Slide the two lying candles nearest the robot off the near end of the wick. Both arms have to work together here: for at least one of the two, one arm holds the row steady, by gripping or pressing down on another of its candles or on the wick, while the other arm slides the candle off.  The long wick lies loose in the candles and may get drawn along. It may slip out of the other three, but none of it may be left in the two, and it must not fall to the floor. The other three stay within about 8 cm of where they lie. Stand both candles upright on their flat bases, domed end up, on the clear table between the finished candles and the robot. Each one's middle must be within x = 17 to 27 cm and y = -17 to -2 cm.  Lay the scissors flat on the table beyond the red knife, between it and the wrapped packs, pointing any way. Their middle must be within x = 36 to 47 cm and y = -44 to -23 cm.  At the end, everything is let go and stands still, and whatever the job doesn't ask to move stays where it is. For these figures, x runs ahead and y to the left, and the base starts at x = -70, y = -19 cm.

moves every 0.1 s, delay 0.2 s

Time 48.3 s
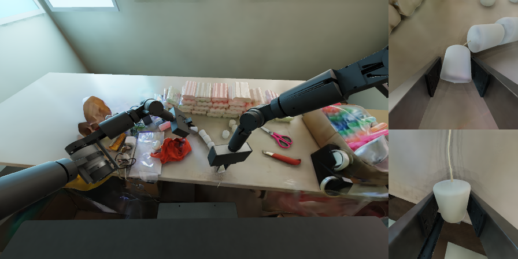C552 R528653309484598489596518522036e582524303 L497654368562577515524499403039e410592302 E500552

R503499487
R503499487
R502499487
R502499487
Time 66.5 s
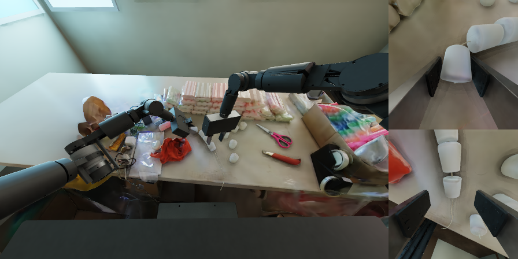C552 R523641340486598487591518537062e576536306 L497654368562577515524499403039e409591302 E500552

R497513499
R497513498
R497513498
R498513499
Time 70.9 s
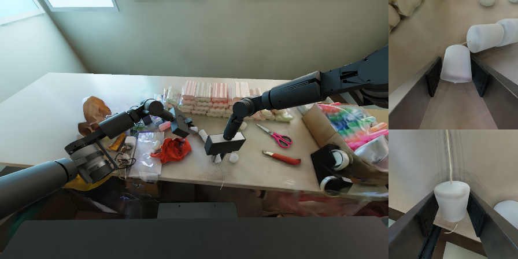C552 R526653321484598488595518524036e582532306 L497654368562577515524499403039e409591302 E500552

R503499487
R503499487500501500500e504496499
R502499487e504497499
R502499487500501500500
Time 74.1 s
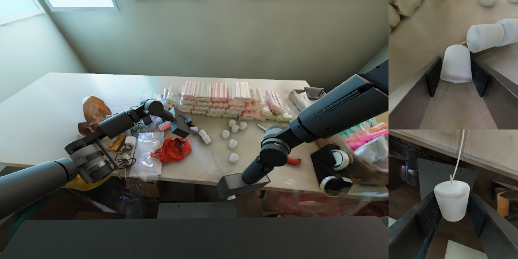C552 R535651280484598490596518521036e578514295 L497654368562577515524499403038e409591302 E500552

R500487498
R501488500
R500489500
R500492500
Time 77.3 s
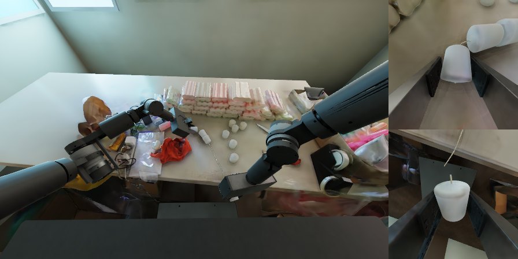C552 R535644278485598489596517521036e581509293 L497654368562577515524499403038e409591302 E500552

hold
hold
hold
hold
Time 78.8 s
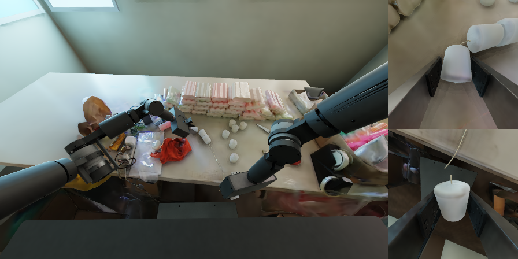C552 R536643280483598491594519528036e583509293 L497654368562577515524499403038e409591302 E500552

R508499512507484504500
R508499513507485504500
R507499511507484504500
R507499511507484504500
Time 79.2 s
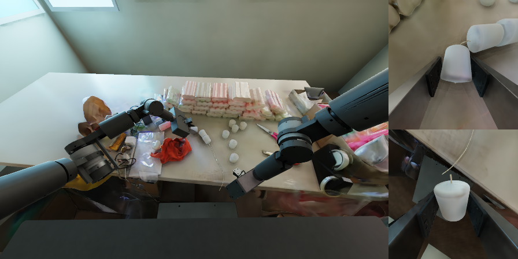C552 R539643285479598497584520551036e588508293 L497654368562577515524499403038e409591302 E500552

R508499512507484504500
R508499512507484504500
R508499511507484504500
R508499511507484505500
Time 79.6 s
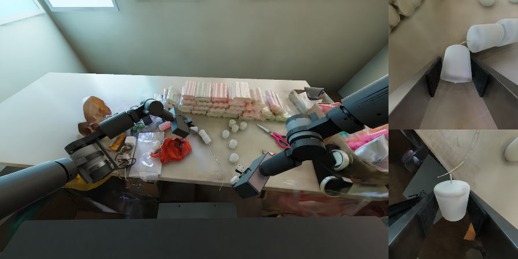C552 R542642290473596502567517572036e595508294 L497654368562577515524499403038e409591302 E500552

R508499512507485505500
R508499512507486504500
R507500511507489506500
R508500511506493507500
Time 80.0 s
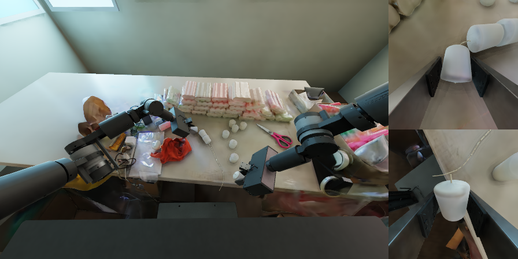C552 R545642295466594505547512587036e605511295 L497654368562577515524499403038e409591302 E500552

R508500511506497508500
R507500512506500510500
R508500512506501511500
R508501511506502511500e503507503
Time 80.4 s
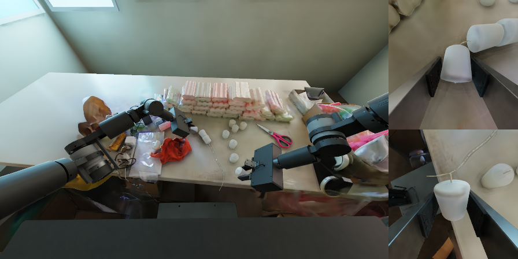C552 R548642300455589510538509592036e613513295 L497654368562577515524499403038e409591302 E500552

R508501512506502510500e508511504
R508500512506501510500
R507500511506502511500
R508501510506503511500
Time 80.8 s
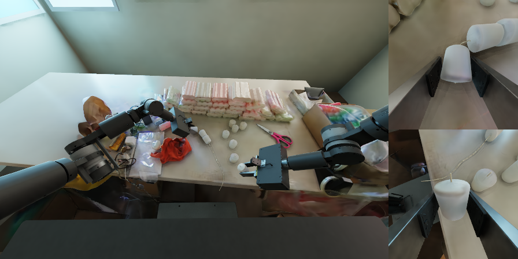C552 R551642305442579518538507592036e617517296 L497654368562577515524499403038e409591302 E500552

R508502510507506510500
R506502509508508510500
R505503507508511510500
R505504506509513510500
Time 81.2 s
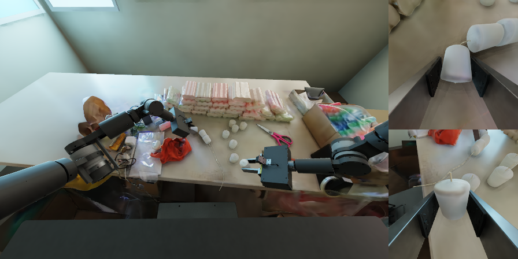C552 R554642310431566530542502591036e628528298 L497654368562577515524499403038e409591302 E500552

R506504506509514510500
R506505505508514510500
R505505505508514510500
R505504505509514510500
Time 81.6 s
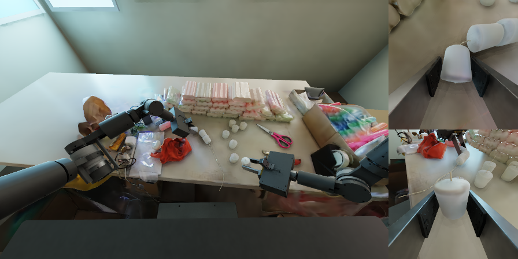C552 R555643313430550551558498582036e635548300 L497654368562577515524499403038e409591302 E500552

R505504505510514510500
R505505504509514510500
R504506503508512509500
R503506503507510508500
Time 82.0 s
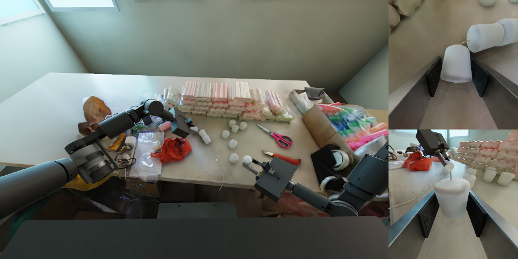C552 R558644316437531571574498567036e636572299 L497654368562577515524499403038e409591302 E500552

R502508501505507505500
R501511500502504503500
R500511500
R500510500
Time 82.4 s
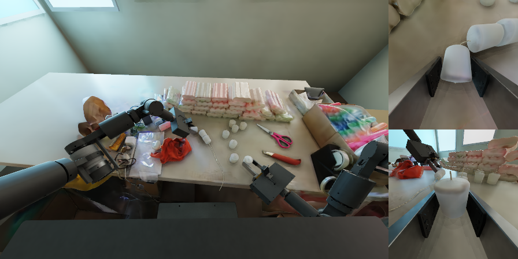C552 R559647317444518581582499557036e632588296 L497654368562577515524499403038e409591302 E500552

R500508499
R500506499
R500503500
R501502500
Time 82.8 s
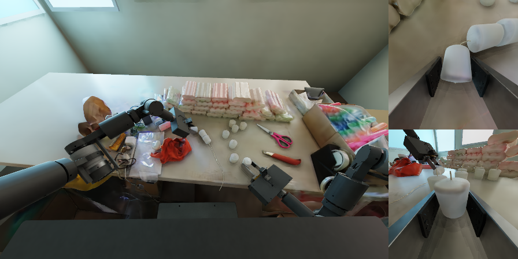C552 R559650317444518581582500557036e631592295 L497654368562577515524499403038e409591302 E500552

R500501500500500500521 L500500500500500500524
R500500500500500500521 L500500500500500500524
R500500500500500500506 L500500500500500500508
hold
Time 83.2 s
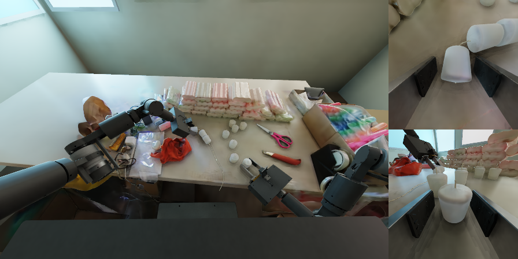C552 R559651317444517581583500557053e631592295 L497654368562577515524499403058e409591302 E500552

hold
hold
R501499499500500500506 L499499500
R501498498500500500506 L499498500
R503496496 L497496500
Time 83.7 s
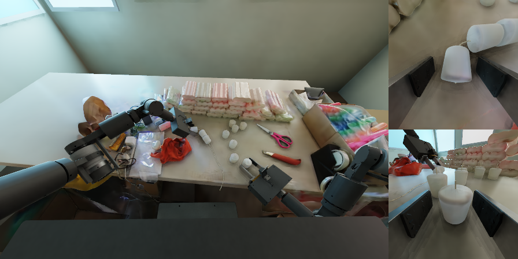C552 R559651317444517581583500556058e631592294 L497654368562577515524499403062e409591302 E500552

R504494494 L496493499
R505492493 L495491499
R505491493 L494490499
R505490494 L494489499
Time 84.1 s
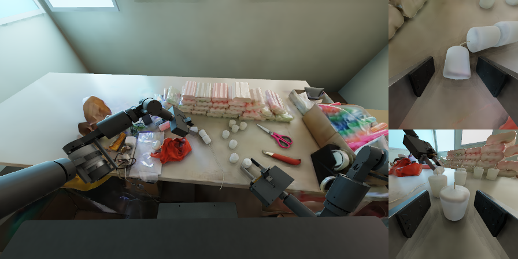C552 R560650315445518581583500556062e632592294 L496652368562577515524499403062e408591302 E500552

R504489494 L495489499
R503487496 L496489499
R501486498 L497489499
R501486499 L498489499
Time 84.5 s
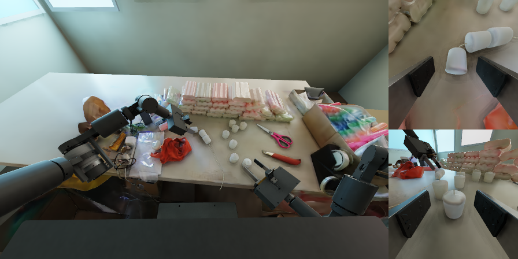C552 R562645313445518581583500556062e634590294 L494647368562577515524499403062e405591303 E500552

R501487499 L499489500
R501488499 L500489500
R501489499 L500489500
R501492500 L500493500
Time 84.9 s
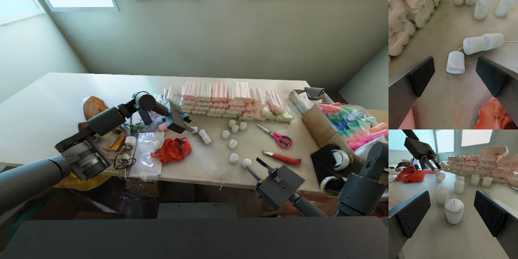C552 R563640312445518581583500556062e635587294 L493643368562577515524499403062e403589303 E500552

R500495500 L500497500
hold
hold
hold
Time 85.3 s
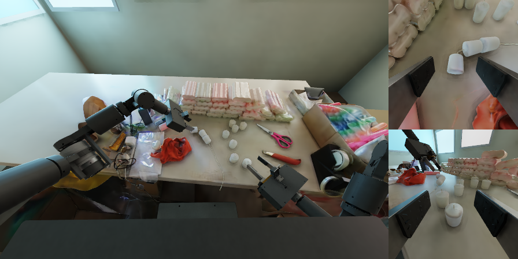C552 R563637312445518581583500556062e636585295 L493640368562577515524500403062e403588304 E500552

hold
hold
hold
hold
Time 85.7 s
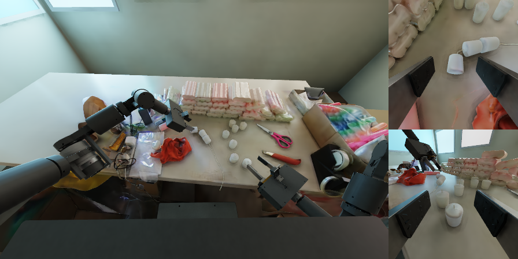C552 R563637312445518581583500556062e636585295 L493640368562577515524500403062e403588304 E500552

hold
hold
hold
hold
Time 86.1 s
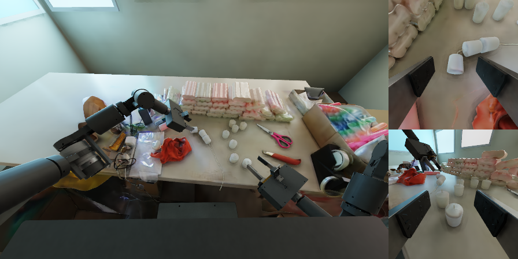C552 R563637312445518581583500556062e636585295 L493640368562577515524499403062e403588304 E500552

hold
hold
hold
hold
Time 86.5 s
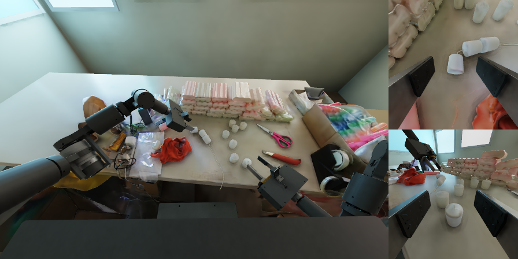C552 R563637312445518581583500556062e636585295 L493640368562577515524499403062e403588304 E500552

done
